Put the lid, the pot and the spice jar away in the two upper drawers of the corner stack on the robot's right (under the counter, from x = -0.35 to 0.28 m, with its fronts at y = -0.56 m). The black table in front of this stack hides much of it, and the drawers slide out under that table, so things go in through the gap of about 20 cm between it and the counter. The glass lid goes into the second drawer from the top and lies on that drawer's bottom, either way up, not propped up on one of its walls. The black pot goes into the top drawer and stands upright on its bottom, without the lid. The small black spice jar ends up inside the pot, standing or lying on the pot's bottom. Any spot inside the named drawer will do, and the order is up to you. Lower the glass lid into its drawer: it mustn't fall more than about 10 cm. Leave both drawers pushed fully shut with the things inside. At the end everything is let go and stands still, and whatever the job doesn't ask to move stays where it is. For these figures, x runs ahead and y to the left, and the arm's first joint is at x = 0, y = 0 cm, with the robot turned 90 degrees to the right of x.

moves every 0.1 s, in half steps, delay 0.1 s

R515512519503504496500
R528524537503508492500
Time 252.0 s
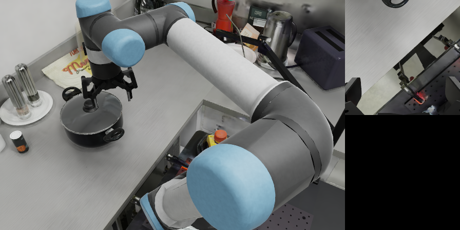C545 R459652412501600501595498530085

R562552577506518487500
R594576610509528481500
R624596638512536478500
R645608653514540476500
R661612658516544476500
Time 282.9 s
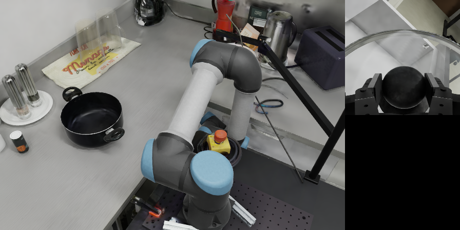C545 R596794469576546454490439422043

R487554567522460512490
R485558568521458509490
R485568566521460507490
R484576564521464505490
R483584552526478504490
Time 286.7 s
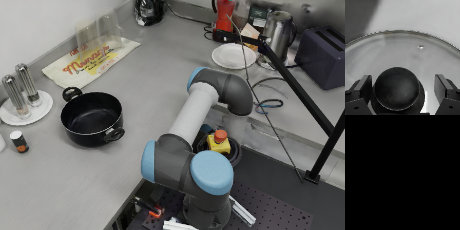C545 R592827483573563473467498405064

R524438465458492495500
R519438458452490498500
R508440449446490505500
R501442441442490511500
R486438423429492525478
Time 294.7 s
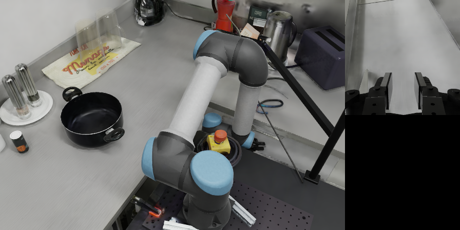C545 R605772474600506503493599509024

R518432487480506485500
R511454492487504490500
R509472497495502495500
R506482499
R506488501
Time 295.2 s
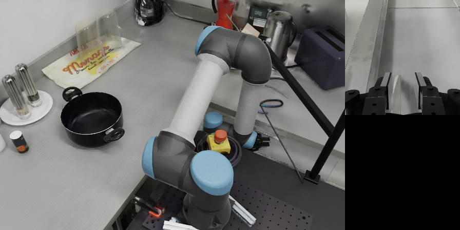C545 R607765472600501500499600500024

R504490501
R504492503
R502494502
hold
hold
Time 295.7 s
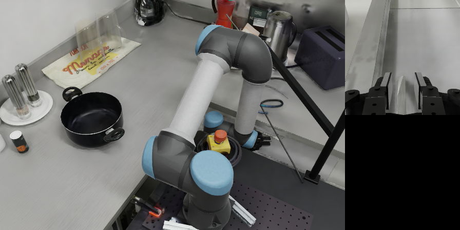C545 R608764472600500500500600500024

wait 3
R507502507
R516502513
R525502520
R530502525498500500500
R532502526
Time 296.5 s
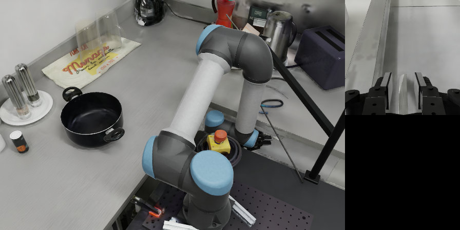C545 R609763474600500500500600501024

R532502526
R523504518
R516504513
R509506506498500500490
R506506503498500500490
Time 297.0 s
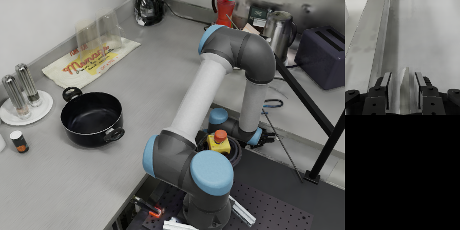C545 R613763477600500500500600500024

R502506500498500500487
R502506498
R500506498498500500492
R500504498500500500494
R500502498500500500488
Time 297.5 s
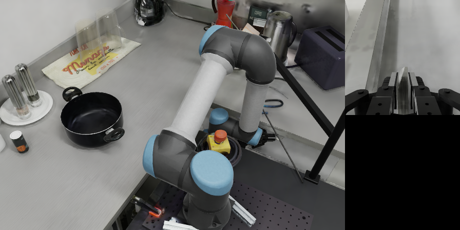C545 R614763477600499500501600500011

R496498497500500500489
R490498486495502503490
R484498475489504506490
R476498462482506511490
R470498450477508515490
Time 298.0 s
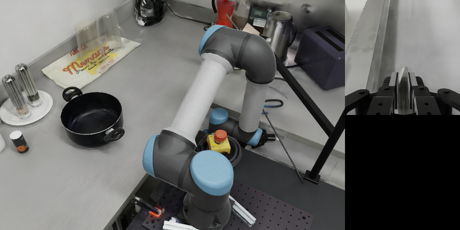C545 R613763476600501499499600497010

R467498444473510514490
R463498439471510516490
R462498437471512514490
R462498435471512514490
R460498435471512514490
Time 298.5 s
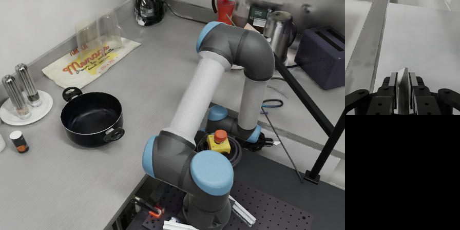C545 R608763468600507494492598485011

R462498435471512514490
R465498442474512512490
R470498449478510511490
R478498462483506507490
R484498473489504504490
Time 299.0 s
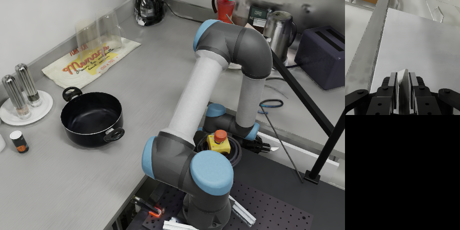C545 R604763460598512487485595473012

R491498482493502503490
R494498489
R493498491498502502514
R495498491498500500510
R495498491498500500510
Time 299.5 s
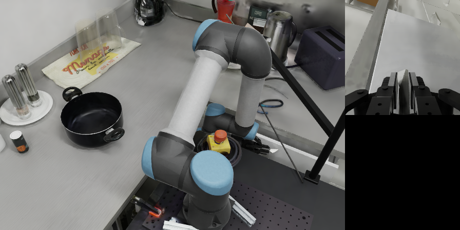C545 R603763459598513486484594471012

R495498493500500500510
R495498493
R497498495
R496496497
hold
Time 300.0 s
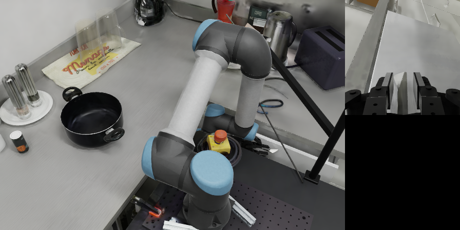C545 R602763458598513486484594471022

hold
R500496502
R502498502
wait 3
R508498489488504500500
R514496478476510498500
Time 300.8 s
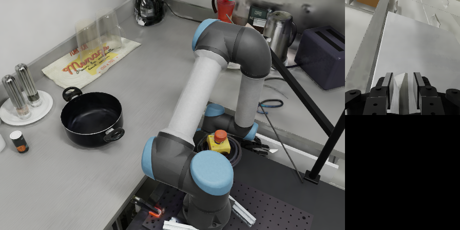C545 R602763458598513486484594471022

R522492465464514500500
R527490458455516501500
R532482463453514503500
R535476469453512503500
R534460489466508499500
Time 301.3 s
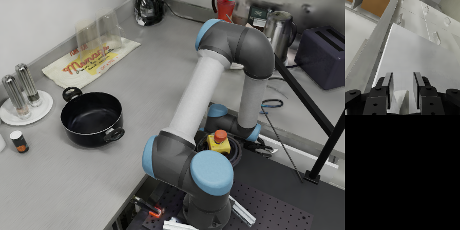C545 R606761453597509477481587454022

R532444505477504494500
R518432525498500489500
R507424542513496484500
R492420562525492482500
R480420576531486483500
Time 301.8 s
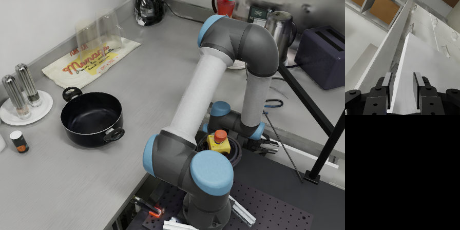C545 R609751456597503476485585450022

R463422591528480488500
R449424603521474493500
R425432615503464505507
R405438624488456514507
R379458620465444529513
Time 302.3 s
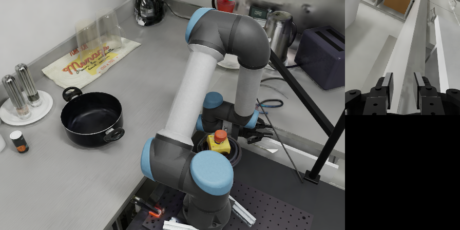C545 R602740471599502489494590457022

R362478611447436540513
R339508595432428556515
R321532580424422569514
R317552566432428580512
R317566553443436588511
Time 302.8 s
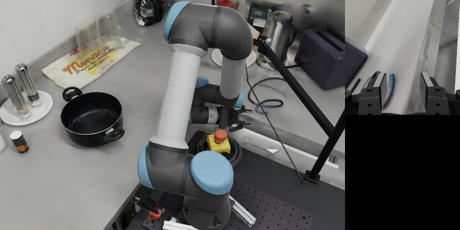C545 R580740487594529521494571429041

R334568546460452587505
R353568545474466583500
R373564546489480577500
R387562549498490573500
R403556551505498568500
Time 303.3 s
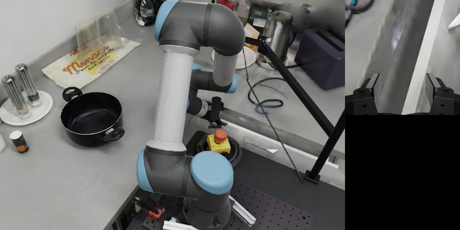C545 R557750494566568531484553417046

R412554553508504564500
R423552552508508560500
R431550552509510556500
R440546547508512550500
R449542542509512544500
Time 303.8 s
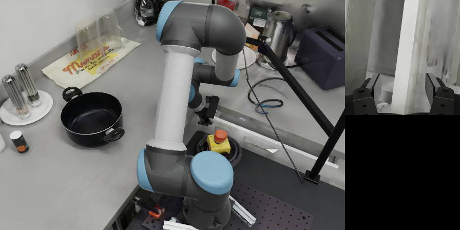C545 R545757502543584534465549420046

R456530519502508535500
R464522496500506526500
R461514463493502521500
R455510438489500518500
R441504403483500518496
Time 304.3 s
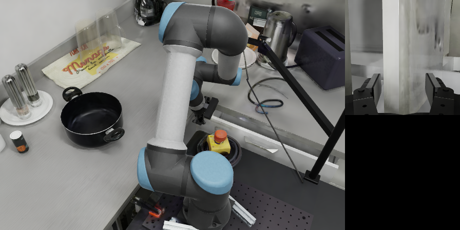C545 R539760503530589533455544422046

R429500377477500519500
R416498355475500518491
R408498341473500518491
R403498334471500518492
R402496332471500518493
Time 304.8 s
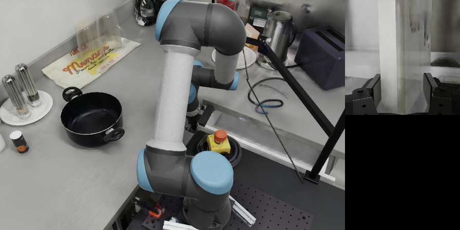C545 R528760484522595523452531418038

R400496330470500520500
R402496330470500522500
R405496337470498522500
R410496346468498523500
R425496372472498520500
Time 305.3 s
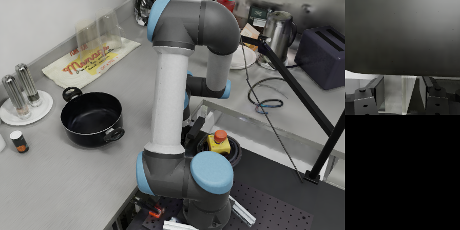C545 R513759460512599509450514414035

R440496395477500517500
R461496429484500512500
R475498455489500506500
R486498473493500503500
R492498487
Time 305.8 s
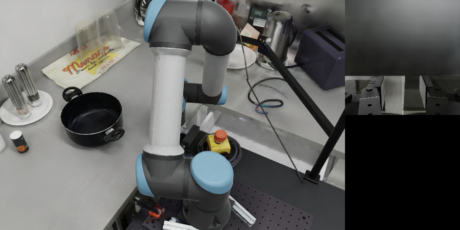C545 R506759448505600500450503413035

R495500491
R497500493
R499500496
hold
hold
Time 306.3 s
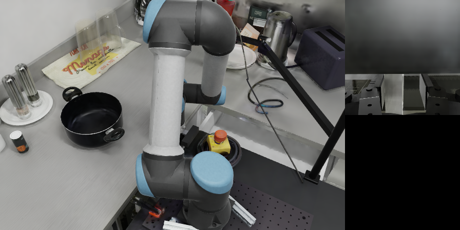C545 R506758448505600499450502413035

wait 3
R502482502
R505464505500500502500
R510440516502500498500
R514422525507500493500
R524394554526502476500
R533374582544502456500
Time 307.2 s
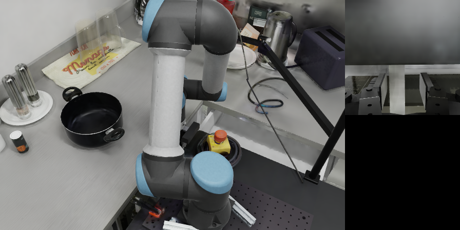C545 R507751449507600500450503413035

R536358615571512439500
R536346638595518428500
R527342646615530429500
R517340645630538436500
R503340630640548450500
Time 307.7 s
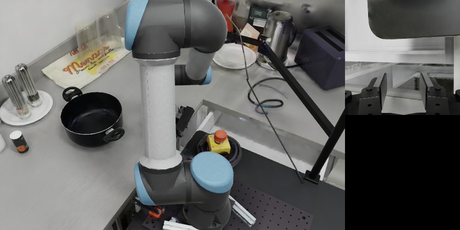C545 R512731466541584537453553429035

R492342614646552463500
R481344590647558479500
R472348570650560490500
R466354547648566502500
R461360528644570509500
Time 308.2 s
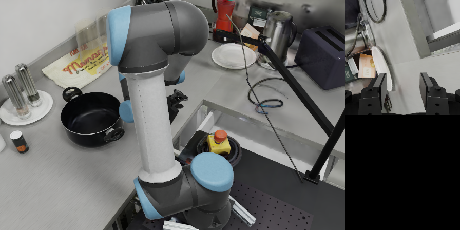C545 R511708482567533567456590500035

R452370506639578516500
R445382489632586523500
R433406479622594536500
R422430471616598547500
R405462476603600567500
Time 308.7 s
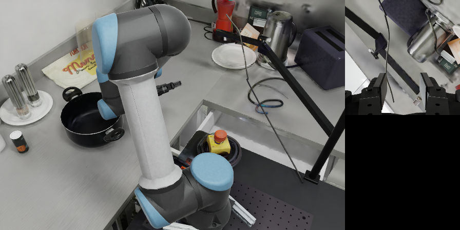C545 R504689482590499543466558574035

R389488484594596584500
R366514501581590600500
R348530516571584615500
R324542534556572629500
R306546550546562639500
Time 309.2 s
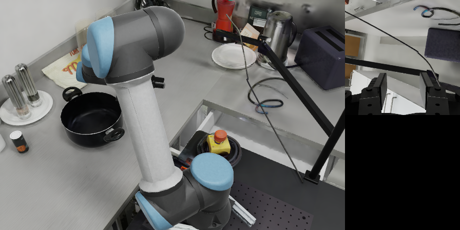C545 R487689480594534501496509600035

R285546564535546647500
R271542576526534652500
R261534585518516653500
R254526590514504652500
R265514588513490644500
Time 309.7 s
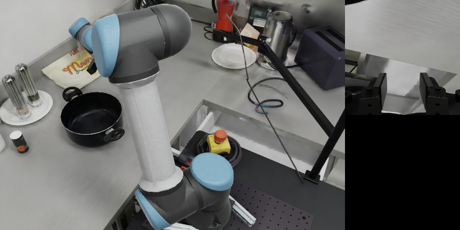C545 R455698488543590493516500599035

R278504584514482636500
R321494568513480609500
R360488554512480587500
R409488536509486556500
R446492522507490534500
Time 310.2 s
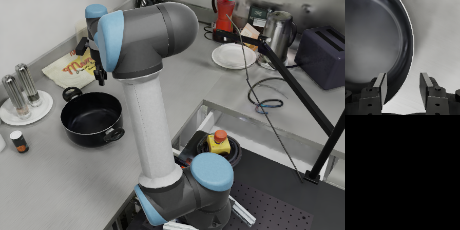C545 R426699498485599499507502600035

R471496514505494519500
R487498508503498509500
R495498507
R497500506
R499500504
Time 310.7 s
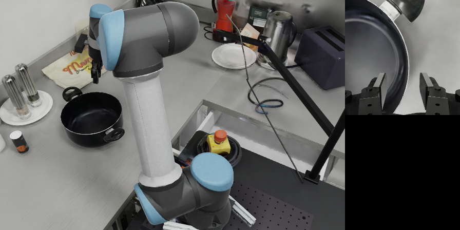C545 R423699499478598500505501600035

hold
hold
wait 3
R498522502499500494500
R495544503498498488500
R491582507497498479500
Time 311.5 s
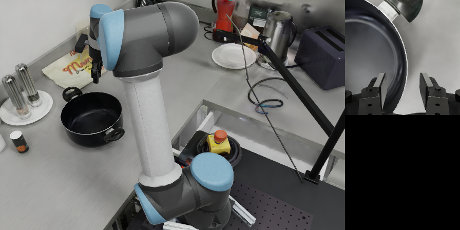C545 R423700500479598500505501600035

R489612508499496471500
R487622508499496467500
R487622508499496467500
R487602508500498474500
R489582506502498478500
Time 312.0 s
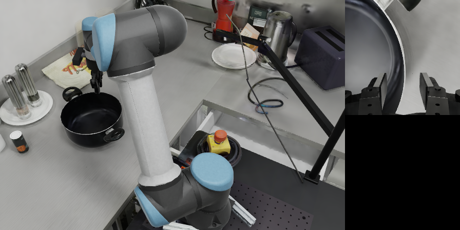C545 R422717501494600499503501600035

R491554505500498486500
R493534503502498490500
R496518501501498496465
R496510499500500498465
R496504499500500500465
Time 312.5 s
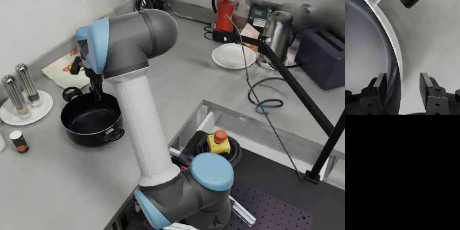C545 R421724502500600499503501600035

R496502499
R496500499500500500477
R496500499500500500491
hold
hold
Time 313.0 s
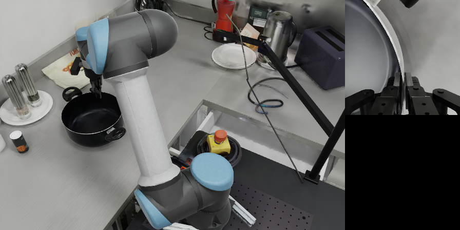C545 R421724502500600499503501600003

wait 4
R500480500
R500460500
R521432505502492498497
R543408511507486497497
R592392523513472492496
R633384532518460487496
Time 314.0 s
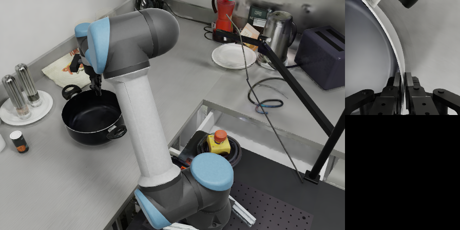C545 R423717502501600500499500600004

R674394538524450480496
R704408543527442474496
R722426544529442468496
R734440544530442464496
R739452541530448462496
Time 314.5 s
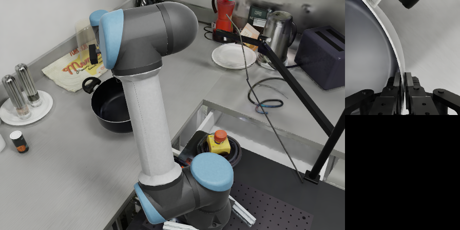C545 R451704508511598514471490595004

R743460537531452458496
R744466529531464458496
R747470524533472459496
R747474516535488461496
R746478507538500466496
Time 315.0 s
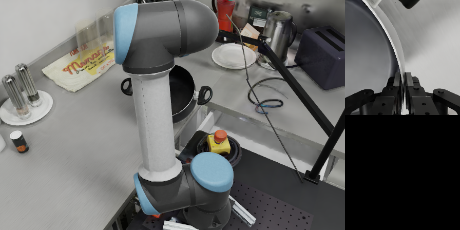C545 R487700514526591533449484585004

R727482500541512474496
R708486493541520482496
R666490490536522490496
R628492488531520495496
R585492489521516497496
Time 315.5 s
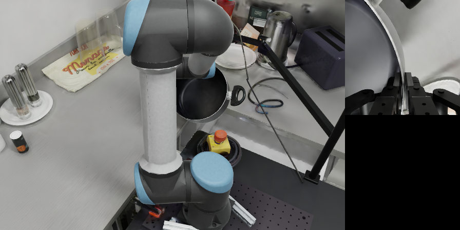C545 R517699514538580547453473584004

R552494492514510498496
R529494495508506499496
R517496497
R511496498
R508496499
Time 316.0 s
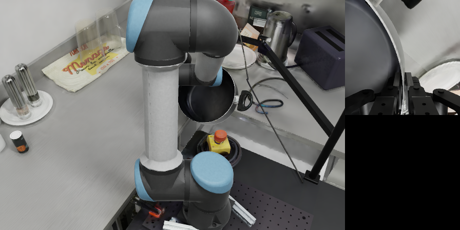C545 R523699513540577550456468584004

R506496499
R504496499
hold
hold
hold
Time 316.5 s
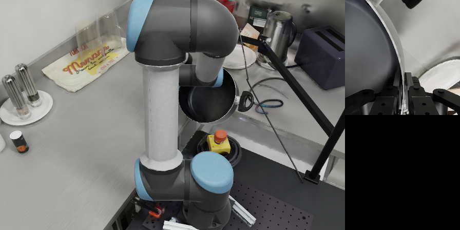C545 R524699513540577550457468584004

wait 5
R519504497504504501496
R539504494510510502496
R575510486523520508496
R607518479532530513496
R621532469537534520496
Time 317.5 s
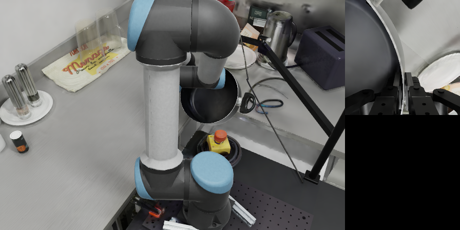C545 R529698512542574553462462584004

R624542461539536524496
R615558452534530528496
R604572444526524528496
R586586435516518529496
R573598427506514527496
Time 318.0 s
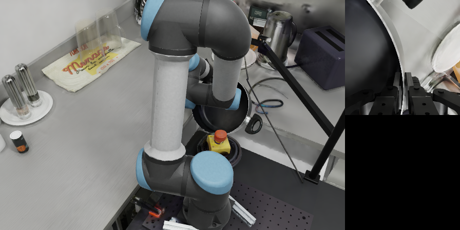C545 R547706506541570558481444581004

R555606422494510525496
R543610420486506524496
R533612424476502522496
R526612429470498520496
R520612436461486514496
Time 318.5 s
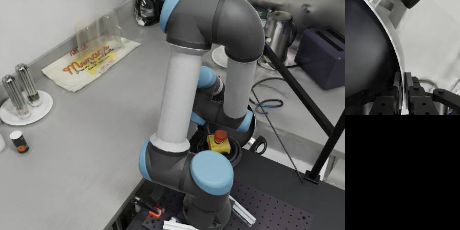C545 R554721495534578553491447584004

R517616444454476509496
R514616452447462504496
R513618458441450501496
R510614463439440500496
R509614467439434502496
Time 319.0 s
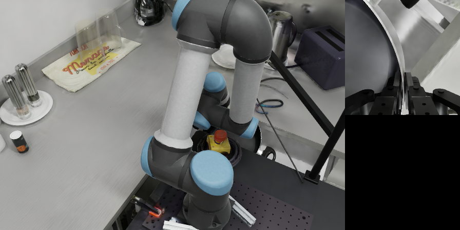C545 R557738487525590536477470592004

R505616468438432508496
R503620466437432512496
R500626465439438516496
R498630465442444521496
R498618473452456519496
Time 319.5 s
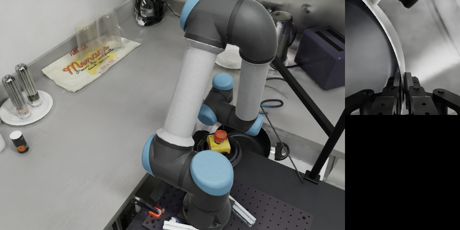C545 R558755482512599512446497584004

R499606480463468516496
R502586488476480512496
R501572494485488508496
R503550496489494504526
R500534498493496503526
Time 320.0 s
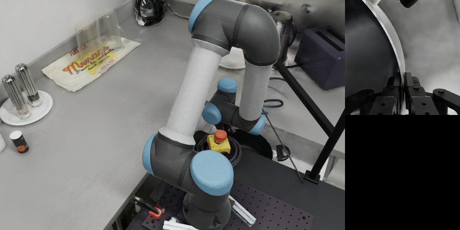C545 R558768481505600498435505576004

R500522498496498501526
R498514498498500502526
R498510498498500502516
R497508495
R497508495
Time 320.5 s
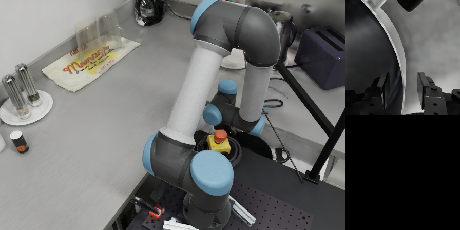C545 R558770481505600496435506575030

R496506497
R498504498
hold
hold
hold
